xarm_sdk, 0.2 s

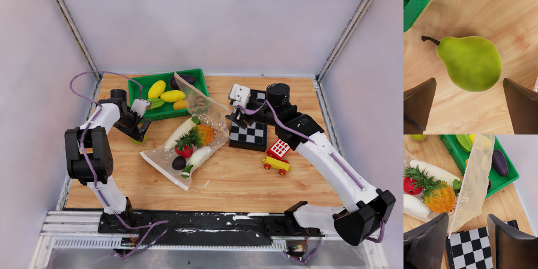R 305 -62 315, 49 79 -36, 85 -34 41, 46. L 352 318 65, 29 -18 -94, -53 -85 0, 84. Camera -173 29 959, 51 0 -86, 1 -100 1
right.set_servo_cartesian([304.8, -62.2, 314.7, 131.7, -56.9, 111.4])
right.set_gripper_position(447)
left.set_servo_cartesian([352.5, 318.4, 64.7, 179.9, -19.9, -32.3])
left.set_gripper_position(820)

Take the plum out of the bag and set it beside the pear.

right.set_servo_cartesian([304.8, -62.2, 314.6, 131.5, -57.0, 111.5])
right.set_gripper_position(442)
left.set_servo_cartesian([330.3, 291.0, 110.8, 180.4, -20.4, -38.2])
left.set_gripper_position(828)
